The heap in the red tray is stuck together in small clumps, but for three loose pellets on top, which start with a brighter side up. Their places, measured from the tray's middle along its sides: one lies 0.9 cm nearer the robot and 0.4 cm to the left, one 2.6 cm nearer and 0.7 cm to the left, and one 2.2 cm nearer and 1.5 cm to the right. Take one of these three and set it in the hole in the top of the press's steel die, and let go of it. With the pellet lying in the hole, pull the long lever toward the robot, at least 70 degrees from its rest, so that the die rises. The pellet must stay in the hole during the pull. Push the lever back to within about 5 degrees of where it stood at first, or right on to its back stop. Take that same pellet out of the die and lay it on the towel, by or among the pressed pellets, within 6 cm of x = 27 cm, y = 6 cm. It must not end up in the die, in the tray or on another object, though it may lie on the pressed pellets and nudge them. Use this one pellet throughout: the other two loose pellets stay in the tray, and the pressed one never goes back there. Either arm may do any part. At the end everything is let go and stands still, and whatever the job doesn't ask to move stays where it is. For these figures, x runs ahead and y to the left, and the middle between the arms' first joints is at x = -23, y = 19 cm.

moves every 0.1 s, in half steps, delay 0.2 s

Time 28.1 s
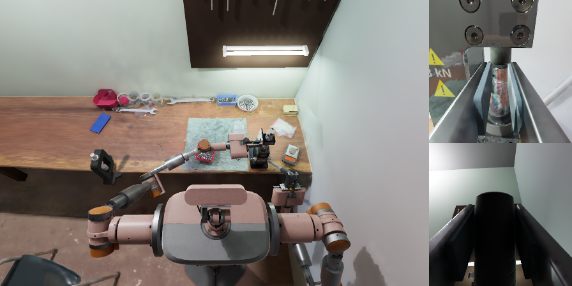C562 R586735336500413550600501501027e605780221 L563767393600500507507500400013e417768347

R501526465511502501500
R501526470511502501500
R501532462516502500500
R501534462516502500500
R501528470513502499500
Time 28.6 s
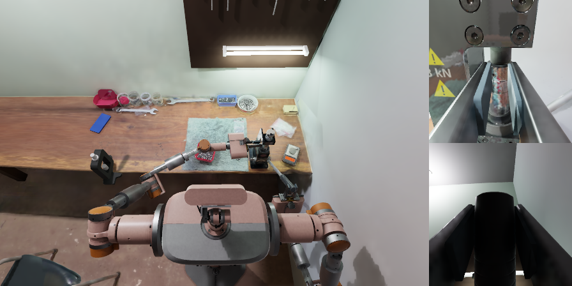C562 R586744325500407538600501501027e604781223 L563767393600500507507500400013e417768347

R502520477510502499500
R501516480507502499500
R502514485506502500500
R502512487506502500500
R501508489
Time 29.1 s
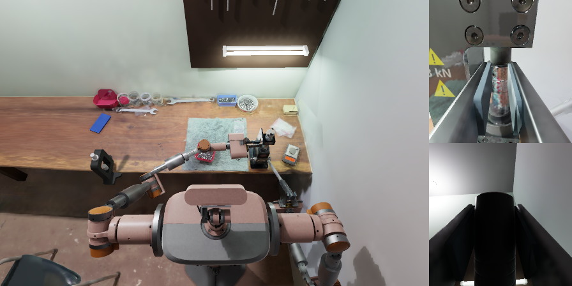C562 R586750319500405530600500502027e604783226 L563767393600500507507500400013e417768347

R502508490506502500500
R502508490
R502508490504502499500
R501506492
R500502494
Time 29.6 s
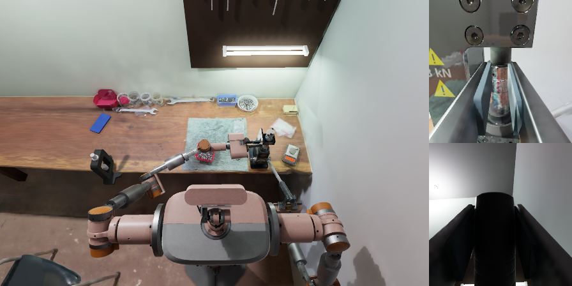C562 R586753316500404527600500502027e603784227 L563767393600500507507500400013e417768347

hold
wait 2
R502482514496500501500
R501464528490500501500
R501442552479502500500
R499428572473502500500
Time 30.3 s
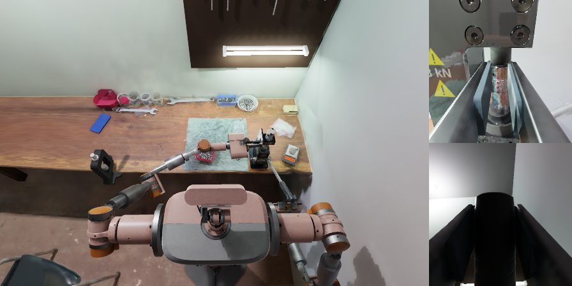C562 R586753316500404527600501501027e603784227 L563767393600500507507500400013e417768347

R502424581470500499500
R501428587470500499500
R501434589470500499500
R501440592470500499500
R500454582476500500500
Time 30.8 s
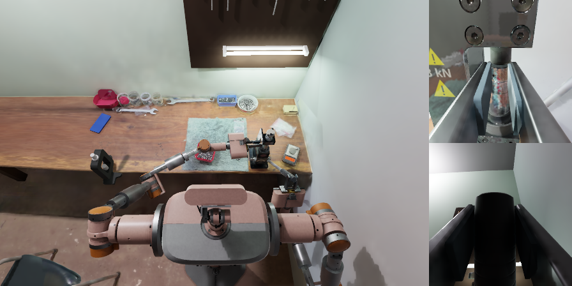C562 R586734337501414551600501501027e605780221 L563767393600500507507500400013e417768347

R501464571480500499500
R501468568480500499500
R500480540489502499500
R501484541489502499500
R500482561483500499500
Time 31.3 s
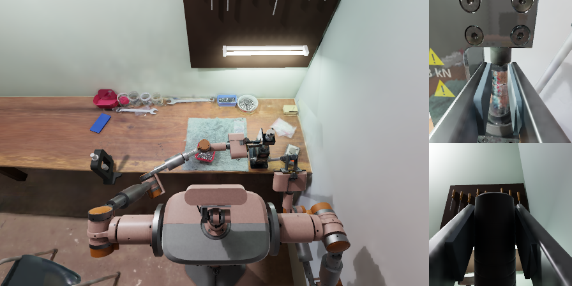C562 R586724356500426567600501501027e605783225 L563767393600500507507500400013e417768347

R501476571480500499500
R500482543489502499500
R500488543489502499500
R500488561483500499500
R501484571480500499500
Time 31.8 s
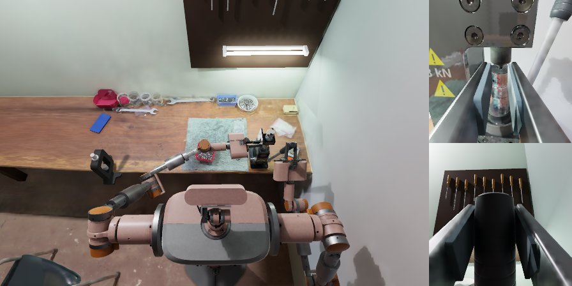C562 R586720369500435576600502501027e604787233 L563767393600500507507500400013e417768347

R500488543489500499500
R500492545489502499500
R500494564483502499500
R499490572480500499500
R498494544489500499500
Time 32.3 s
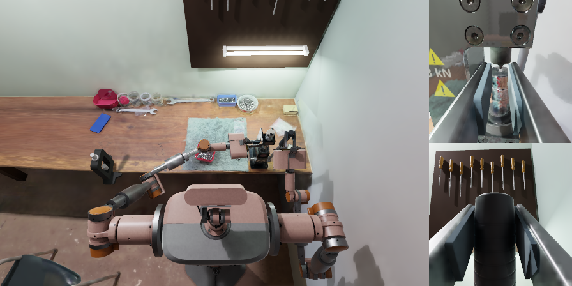C562 R586717383500446584600502501027e601793246 L563767393600500507507500400013e417768347

R500496545489502499500
R501500562483502499500
R501498574480500499500
R500500545487500498500
R500502545489500496500e469502553
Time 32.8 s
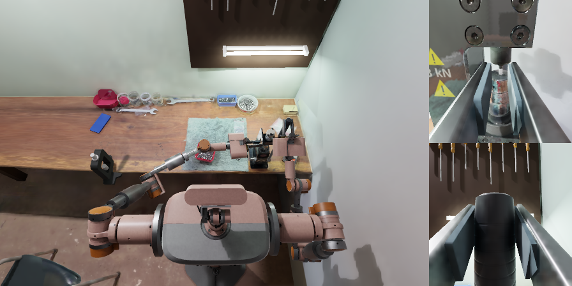C562 R586717396500457590600502501027e596797261 L563767393600500507507500400013e417768347

R501508562485500498500e458500571
R501508574482500500500
R500504545489502499500
R500508545487502498500
R500516561482500497500e495490573
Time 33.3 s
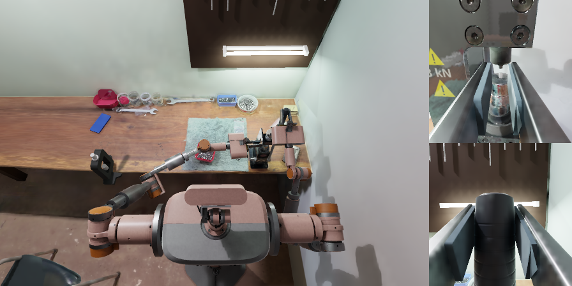C562 R586718412499471596600502501027e589797281 L563767393600500507507500400013e417768347

R499516572479500497500e503486585
R500510545487500498500
R500512543489500499500
R500518548486500499500
R500518548485500498500
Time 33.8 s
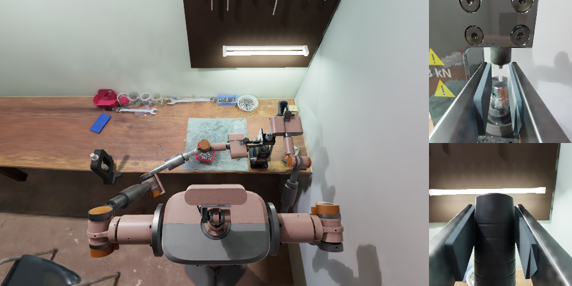C562 R586722426500484599600502501027e586795296 L563767393600500507507500400013e417768347

R500516540489500496500e521490543
R499512533492500497500e529492533
R498512525492500497500
R499510520493500498500
R499508517
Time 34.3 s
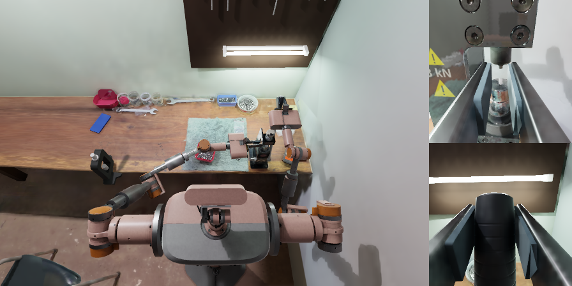C562 R586725436499494600600502501027e588792306 L563767393600500507507500400013e417768347

R499506514496500498500e522496516
R501508513495500497500e526496517
R499506511
R501506513496500498500
R499506511
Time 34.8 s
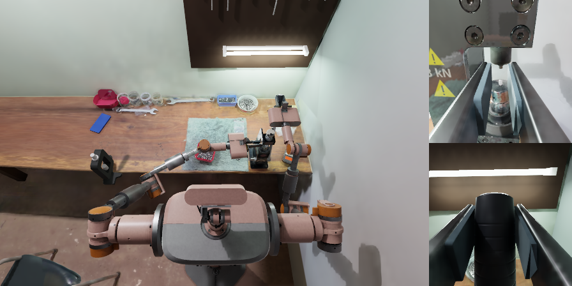C562 R586727439500498600600502501027e591791310 L563767393600500507507500400013e417768347

R500504506
Re513500502
Re513500502
hold
hold
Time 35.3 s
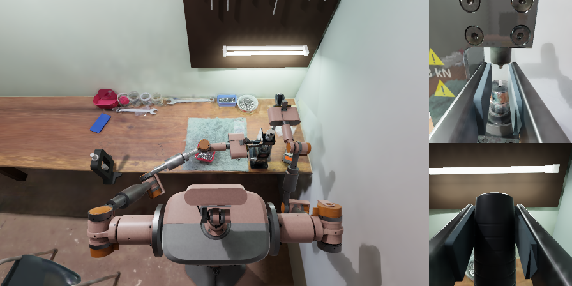C562 R586728441499499600600502501027e592791312 L563767393600500507507500400013e417768347

hold
R500500500499500498528 L503504500
R500500500499500498528 L506506500
R500500494500500503512 L508508501
R501500489 L511508501
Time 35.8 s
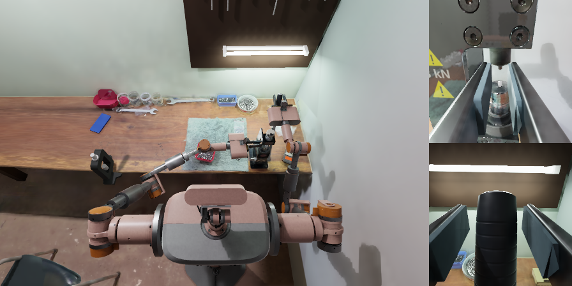C562 R586728441499500600600499501043e592790312 L564767393600500507507500400013e418768346

R500496479 L510508502
R500494473 L508506501
R502496475e514506488 L507506499
R502496477e516504491 L507504499
R500496479 L506504500
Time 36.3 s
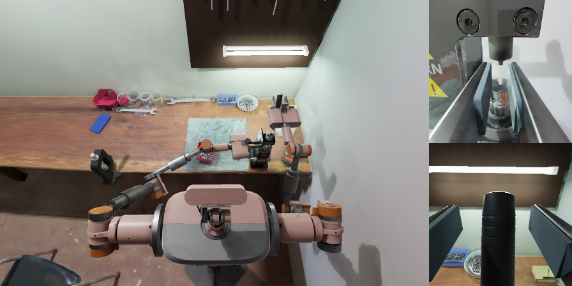C562 R586727437499500600600500501055e592791310 L566769393600500507507500400013e421769345

R500496482 L504504502
R501498489 L503504500
R501494492 L506502500
R501492489 L507502499
R501490489 L508502501
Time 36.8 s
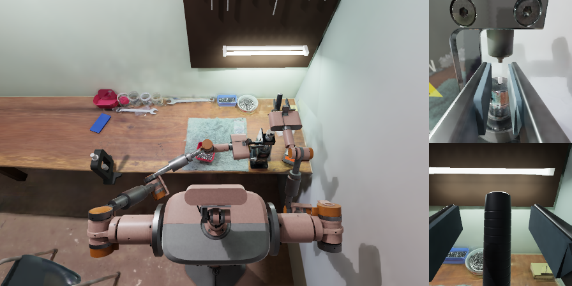C562 R586726433499500600600499501055e594792308 L567770393600500507507500400013e423769344

R501492492 L507502502
R501492492 L506502500
R501492492 L506502500
R502494493 L506502500
R500496494 L506502500
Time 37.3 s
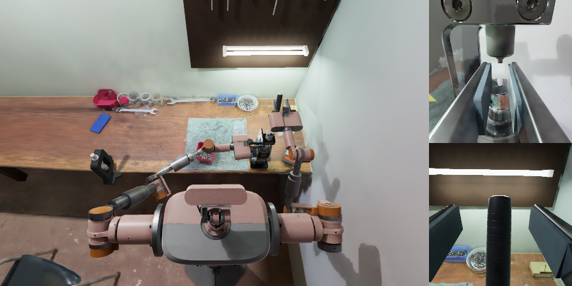C562 R585725430499500600600499501055e594792308 L569771394600500507507500400013e425769344

R500494494 L504502499
R500494494 L504502499
R500496494e510500502
R502496496e511500501 L504500502
R502496496
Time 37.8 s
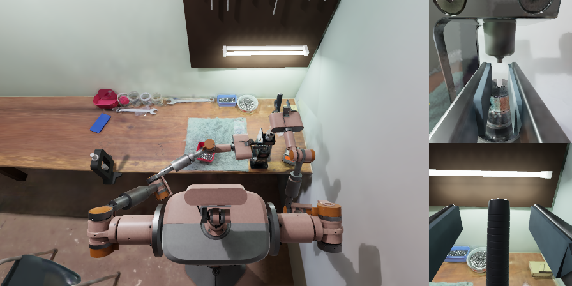C562 R585724429499500600600499501055e594792308 L570771393600500507507500400013e426769343

R502496496 L503500500
R502496496 L503502500
R502496496 L503502500
R499496496 L503500500
R500498497 L504500499
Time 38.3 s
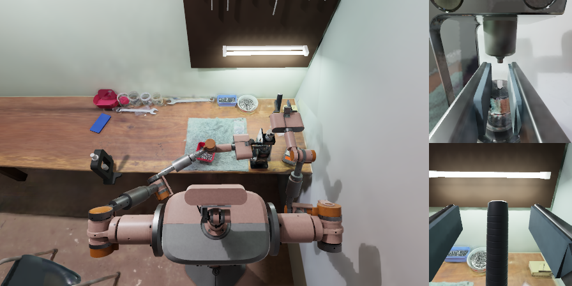C562 R586723428499500600600499501055e595792308 L571772394600500507507500400013e427769343

R502496496
R500496494 L503502500
R500496494
hold
hold
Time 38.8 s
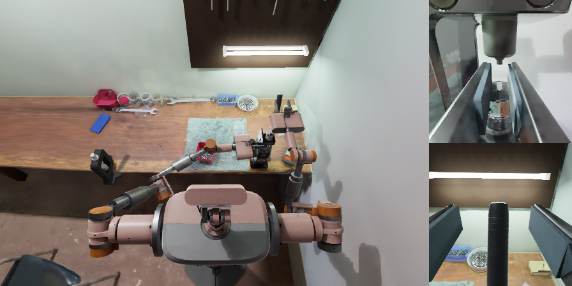C562 R585722427499500600600499501055e595792309 L572772394600500507507500400013e428769343

hold
hold
L501500502500500500495
L501500502500500500495
L500500500500500500495
L500500500500500500495
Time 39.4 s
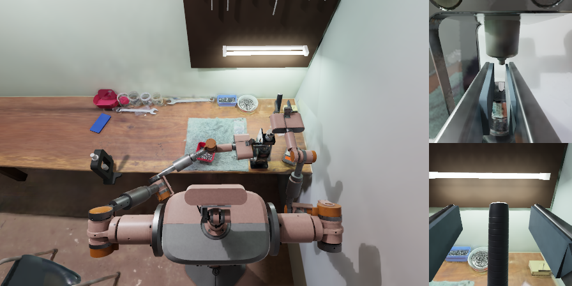C562 R585722427499500600600500501055e595792309 L572772394600499508508500400008e428769343

hold
hold
hold
L500500500500500500509
hold
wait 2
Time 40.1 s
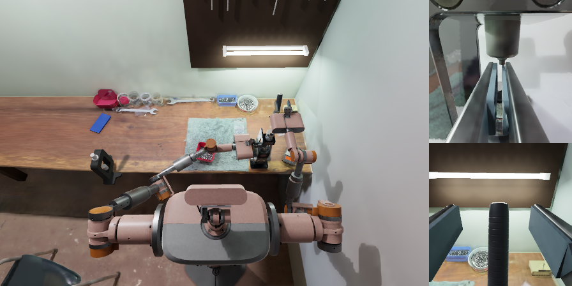C562 R585722426499500600600500501055e595792309 L572772394600499508508500400003e428769343

L500492500
L500484500
L489488499
L476496497
L469502498
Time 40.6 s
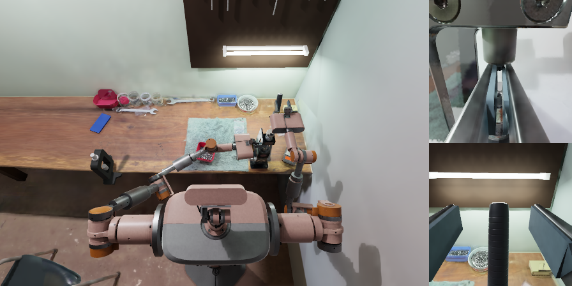C562 R585722426499500600600500501055e595792309 L571770394600499507507500400003e427768344

L480500499
L483494499
L480490499
L480490499
L482490500
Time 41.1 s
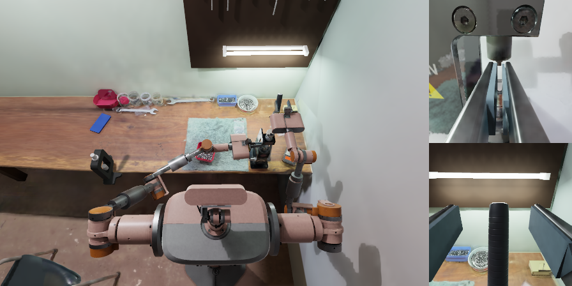C562 R585722426499500600600500501055e595792309 L566769393600499507507500400003e421769345

L483492499
L486492499
L489494499
L486490499e487506498
L480484499e483504499
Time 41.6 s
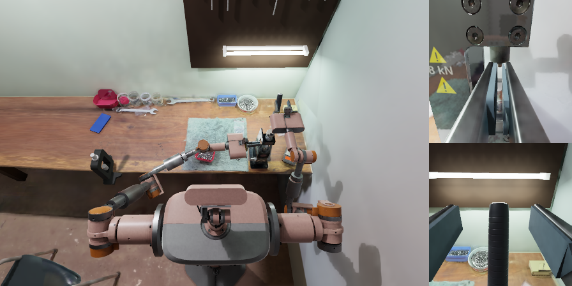C562 R585722426499500600600500501055e595792309 L562767393600499507507500400003e415769346

L477478498
L477480498
L483484499
L492492499
Le502508493
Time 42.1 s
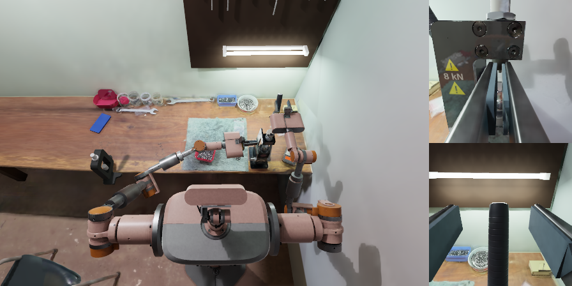C562 R585722426499500600600500501055e595792309 L557763393600499507507500400003e411769347

Le506508492
hold
hold
hold
L502504499500502503500e503500500
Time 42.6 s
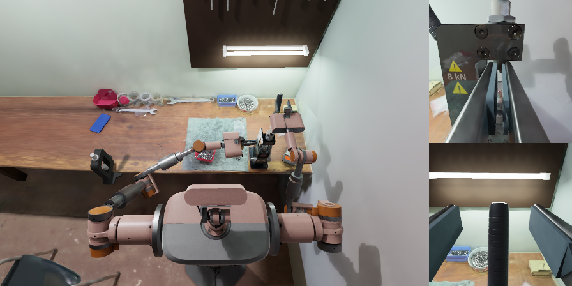C562 R585722426499500600600500501055e595792309 L556763393600500507507500400003e410769347

L502518493501504507500e504500499
L504536486501506513500e507502496
L503558482501510520500e512504495
L500576482501510528500e516504494
L494592487498508534500e518506493
L485606492500508540500e519506491
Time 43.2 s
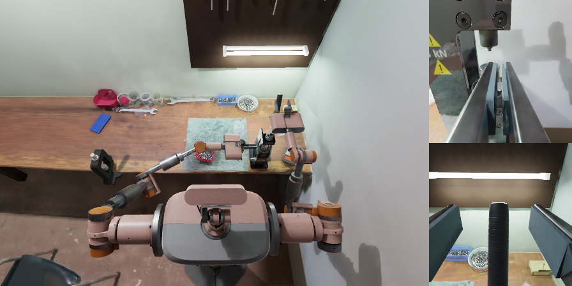C562 R585722426499500600600500501055e595792309 L557772389599512501501501400003e412769347

L473616500498504544500e519506491
L461616510498498547500e519506491
L450616519500492548500e521506490
L444606527500488548500e521506490
L440594531500486545500e519504491
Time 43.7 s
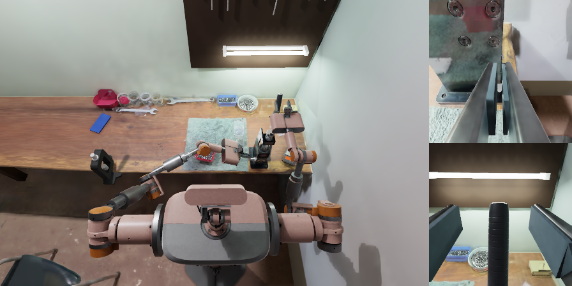C562 R585722426499500600600500501055e595792309 L550800389588548498500497400003e416771345

L438576533500484540500e518504493
L444560530502486533500e513504494
L456542525503488524500e512502495
L473524515500492516500e507500496
L491508505e504500499
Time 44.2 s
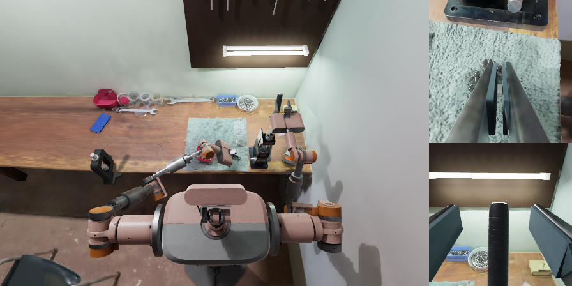C562 R585722426499500600600500501055e595792309 L535821397565576508513499401003e420772343

hold
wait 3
L498502501
L498504501
L500506500
L500506500
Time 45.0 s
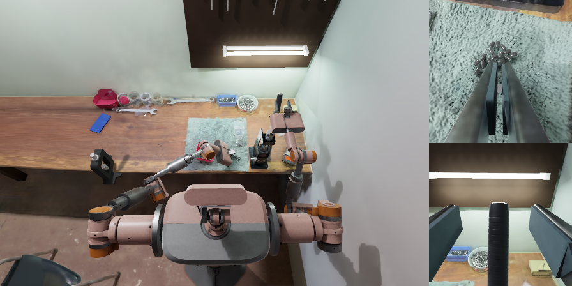C562 R585722426499500600600500501055e595792309 L532823398561579510516500401003e421772342

L500504500
L500504500
L501506502
L500506500
L502504499
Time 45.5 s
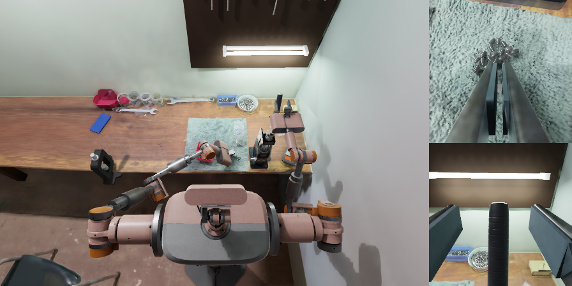C562 R585722426499500600600500501055e595792309 L532824398560579510516500401003e421772342

L502504499
L500506500
L500504500
hold
hold
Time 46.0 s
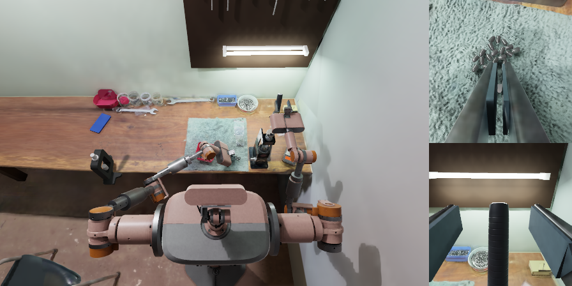C562 R585722426499500600600500501055e595792309 L532825398560579510516500401003e421772342

hold
hold
L500500500502500499514
L500500500502500499509
hold
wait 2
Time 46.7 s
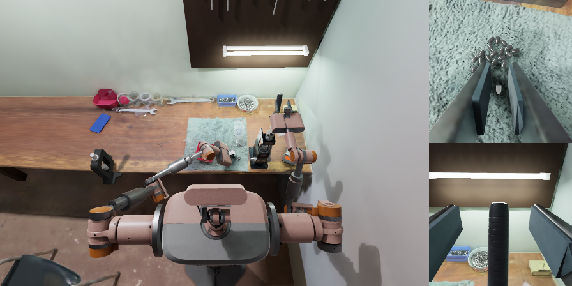C562 R585722426499500600600500501055e595792309 L533826398561579510516500401013e421772342

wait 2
L498488501
L496476501
L494472500
L494478500
L494478500
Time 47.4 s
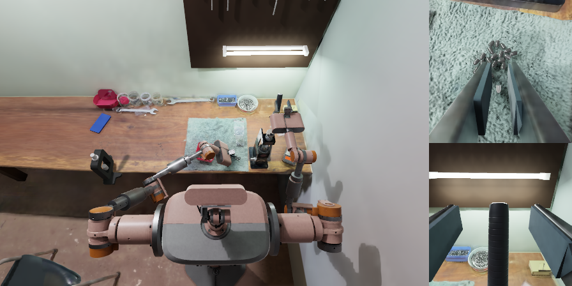C562 R585722426499500600600500501055e595792309 L532823398561579510516500401013e421772342

L492474499
L489472499
L487472498
L487472498
L493480498
